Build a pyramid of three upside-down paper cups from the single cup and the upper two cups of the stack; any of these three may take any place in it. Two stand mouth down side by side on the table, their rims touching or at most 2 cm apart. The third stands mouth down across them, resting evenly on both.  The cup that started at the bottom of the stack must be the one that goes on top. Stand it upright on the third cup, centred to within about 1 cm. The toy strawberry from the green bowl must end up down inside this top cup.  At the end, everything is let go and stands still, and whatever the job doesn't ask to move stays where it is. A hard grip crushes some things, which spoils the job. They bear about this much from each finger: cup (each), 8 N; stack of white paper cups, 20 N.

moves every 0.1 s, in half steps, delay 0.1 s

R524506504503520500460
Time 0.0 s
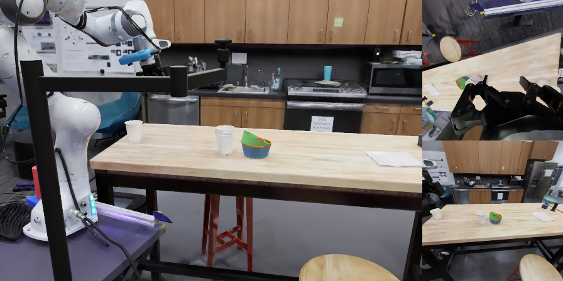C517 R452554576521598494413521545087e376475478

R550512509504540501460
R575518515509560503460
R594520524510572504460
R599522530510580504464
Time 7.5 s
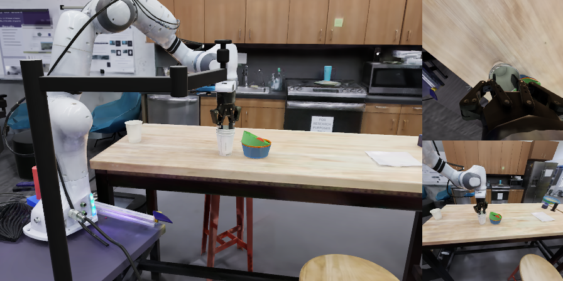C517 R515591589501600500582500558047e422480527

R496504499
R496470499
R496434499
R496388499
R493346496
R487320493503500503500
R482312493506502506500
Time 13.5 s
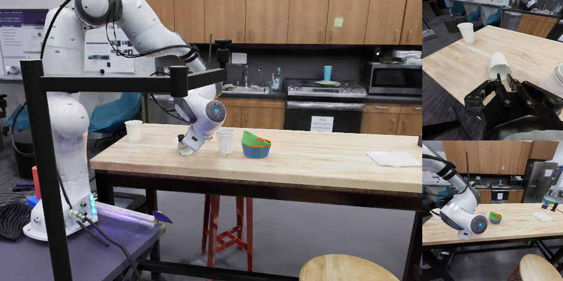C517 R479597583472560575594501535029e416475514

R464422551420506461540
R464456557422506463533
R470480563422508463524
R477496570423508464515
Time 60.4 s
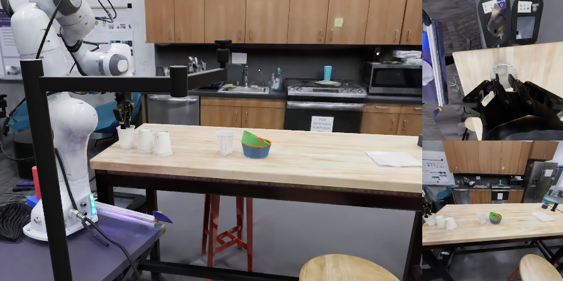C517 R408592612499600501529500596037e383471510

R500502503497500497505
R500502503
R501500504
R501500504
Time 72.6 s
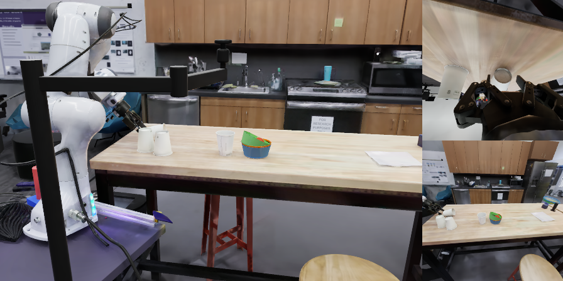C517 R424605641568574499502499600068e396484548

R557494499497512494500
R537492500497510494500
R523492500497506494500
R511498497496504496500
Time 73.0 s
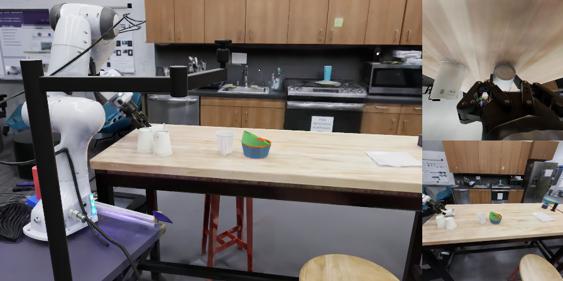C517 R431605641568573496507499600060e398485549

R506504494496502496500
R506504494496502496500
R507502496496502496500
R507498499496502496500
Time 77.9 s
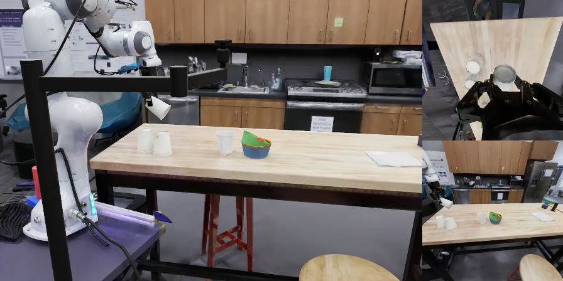C517 R437568626504599510528489595061e394470512

R496452404525504575500
R493462407526504576500
R492474411526504576500
R489480414526504576500
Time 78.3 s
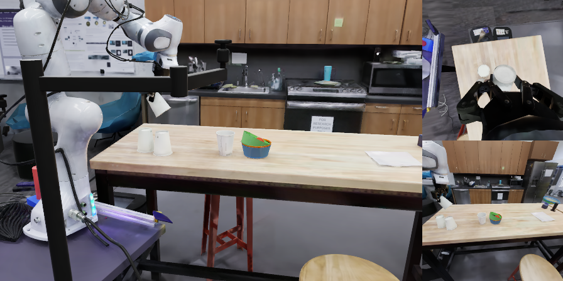C517 R441562614467591525539489592061e395470503

R489488419528504575500
R489494425529504573500
R488520446522502555500
R488544466515498537500
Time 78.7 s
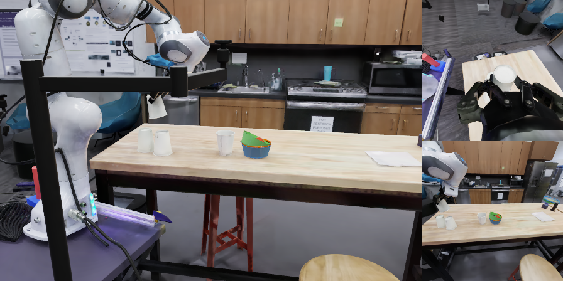C517 R442561602439569539548493587061e400470502

R481548485507494518500
R476540496504492510500
R477526497504492507500
R479518496504494504500
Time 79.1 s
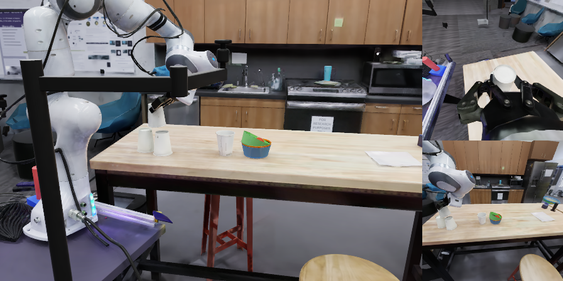C517 R443570599432561542550496587061e404471508

R482506496506494503500
R482498496506496503500
R484492496504496501500
R484490496504496501500
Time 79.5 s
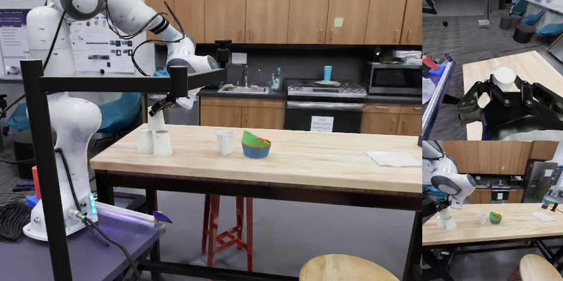C517 R442572599431560541549496587061e405471510

R484488496504496501500
R484488496504496501500
R484488496
R484488496
R486488494
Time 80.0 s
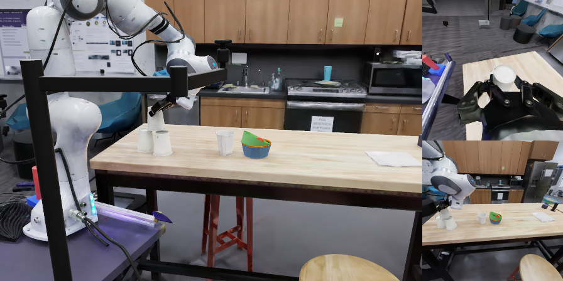C517 R442572599431560541548495588061e405471510

R490490496
R494494497
R499498499
hold
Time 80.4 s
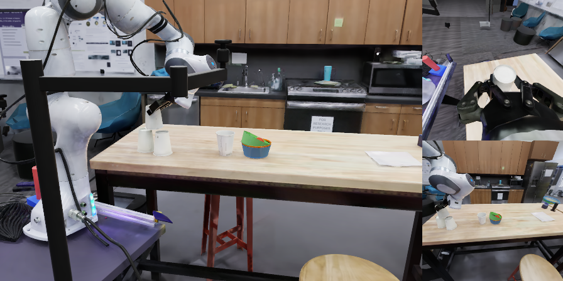C517 R440571599430559541547494588061e404471508

hold
hold
hold
R500514497496500501500
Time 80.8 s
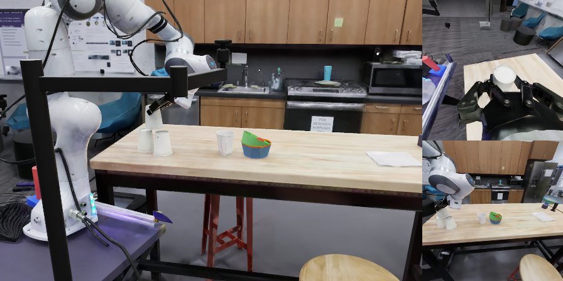C517 R440571599430559541547495588061e404471508

R499526496493500504500
R500528494490500504500
R503528497492500503500
R503520500493500501500
R504514501
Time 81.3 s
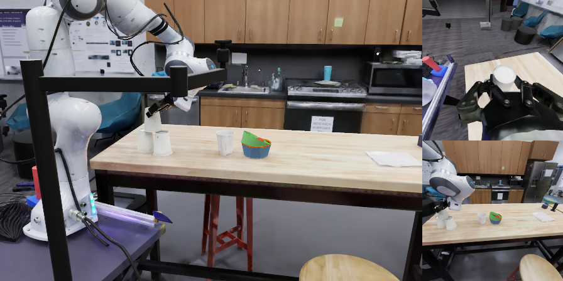C517 R439573598430559540548497588061e405471509

R506510503496500501527
R506510503496500501527
R506508503496500501525
R506508503496500501515
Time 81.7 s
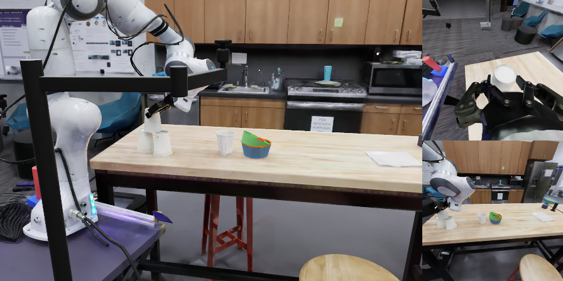C517 R439574598429559540548498588077e405471510

R506506503497500500506
R506502503
R506500503
R504498501
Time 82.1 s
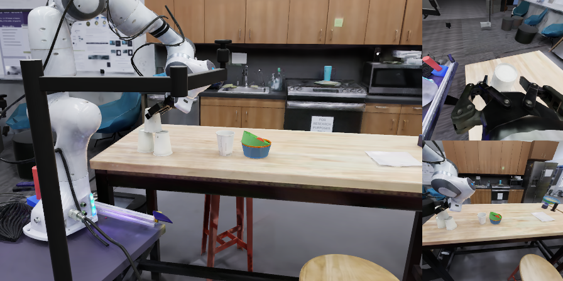C517 R439575598429559539548499588087e406472511

hold
hold
hold
hold
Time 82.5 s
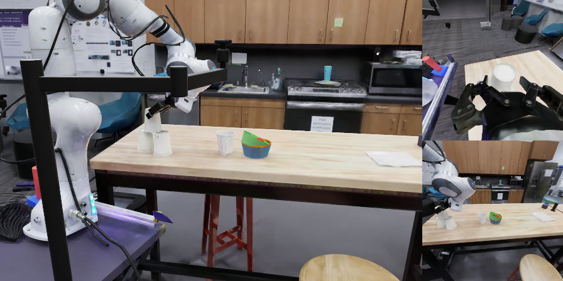C517 R440575598429559539548499588087e406472511

R518474487
R538450478
R577430467494504497500
R610420456490506493500
R645450460479514487469
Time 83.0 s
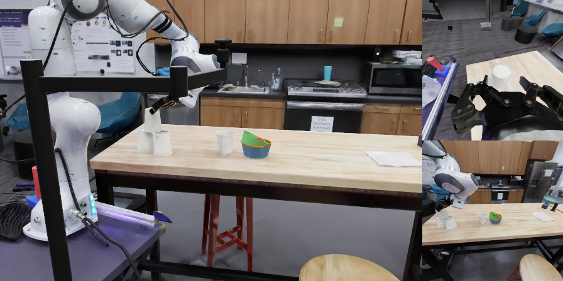C517 R446569596430559539548500587087e406472511

R668484469467522482469
R681516478459526479471
R685534485455526478481
R692542490452526478491
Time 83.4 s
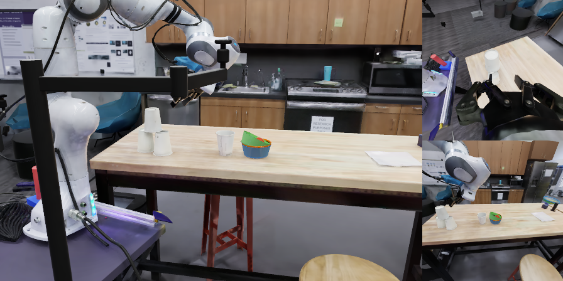C517 R469563590440570538559507580060e411473514

R699544491452528475500
R705542491452530475500
R708540491452530472500
R711538491452530472500
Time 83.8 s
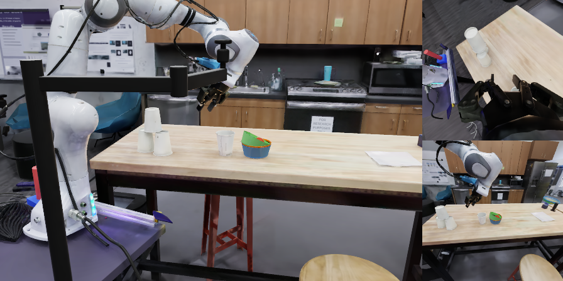C517 R496568588452583528572518567056e421479526

R711536491450530471500
R711534491452528472500
R709534489450528474500
R699536488452526475500
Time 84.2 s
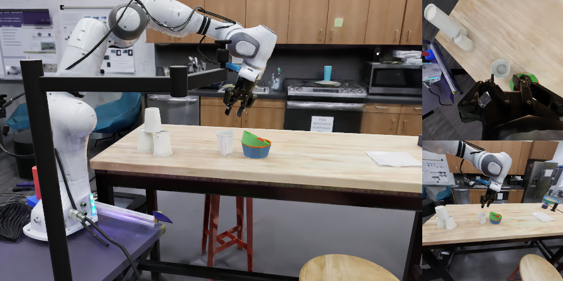C517 R525572586468593515585521549056e435492536

R675534490457522478500
R639530496464514482500
R593522508477504483500
R560508522489496483500
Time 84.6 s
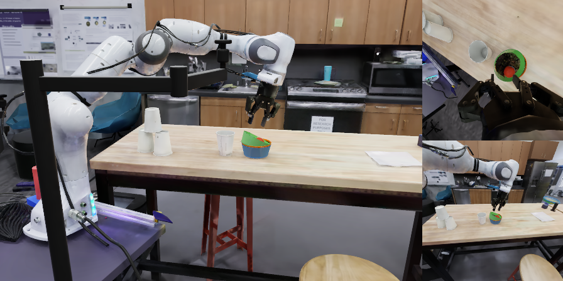C517 R546581581473596500592526531056e451511541

R526500528494494486500
R506504517496494493500
R503504508497496494500
R506504506497496494500
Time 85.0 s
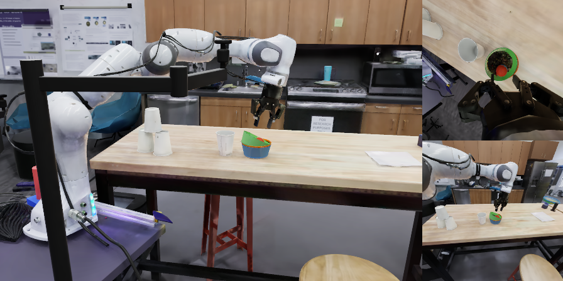C517 R550583583477597497592523531056e455519542

R507502504499496493500
R506500506500496494500
R506500506500498494500
R506500506500498494500
R504500504
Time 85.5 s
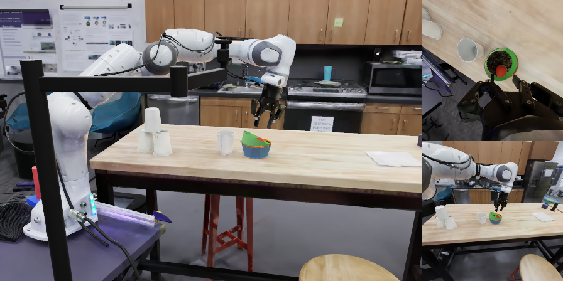C517 R551583583478597497592522531056e455519542

hold
hold
R497494497
R497494494
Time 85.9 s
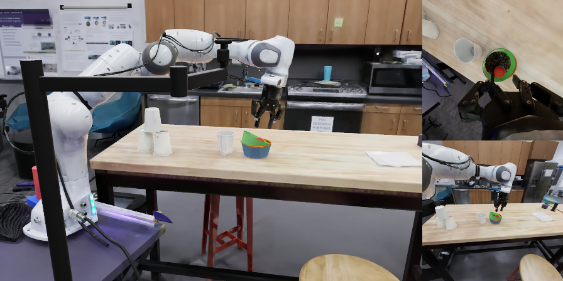C517 R551584584480598496593520532056e454519543

R499494496
R497496497
hold
hold
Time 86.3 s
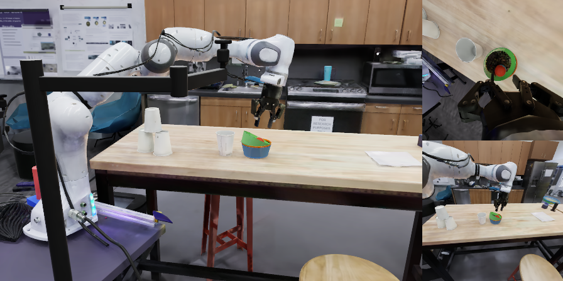C517 R551583583480598497593520532056e454518543

hold
hold
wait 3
R499520496503500500500
R494540492506500500500
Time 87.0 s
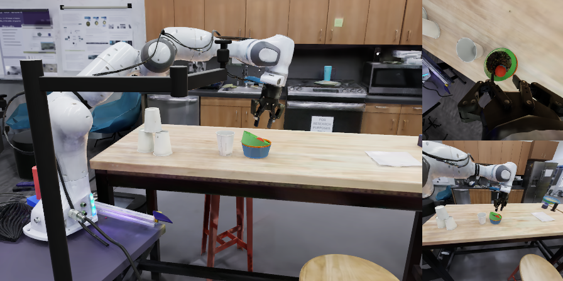C517 R551584584480598497592520532056e453517543

R487562490
R479574493
R473568499
R473556502
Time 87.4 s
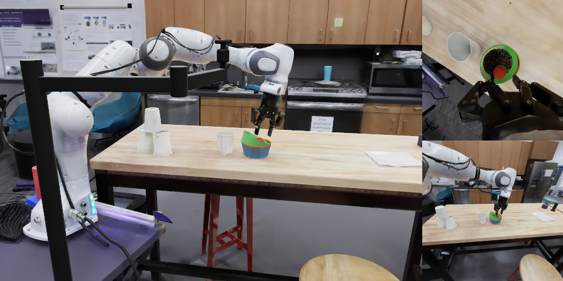C517 R551593582480598497592519533056e452515544

R479532504
R484510504
R490496504504500501464
R494492506504500501464
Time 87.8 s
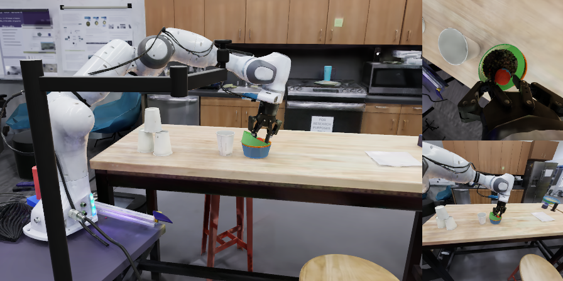C517 R548599582480598497592520533054e450514545

R497492506503500500467
R497496506501502501476
R497498506501502501478
R497500506501502501478
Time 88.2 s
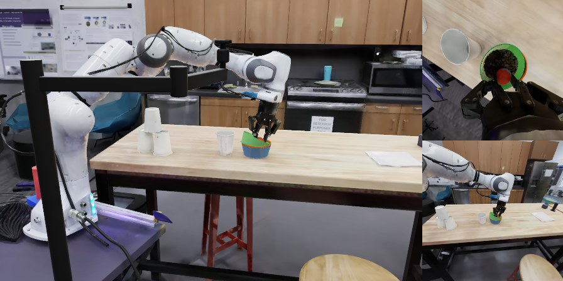C517 R548598582480598498592520533042e450513545

R497500506501502501478
hold
hold
hold
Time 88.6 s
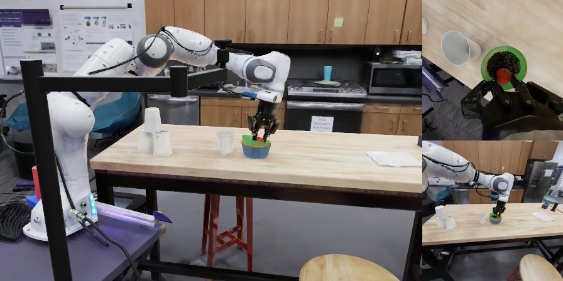C517 R548598582479598498592520533042e450513545

hold
hold
hold
hold
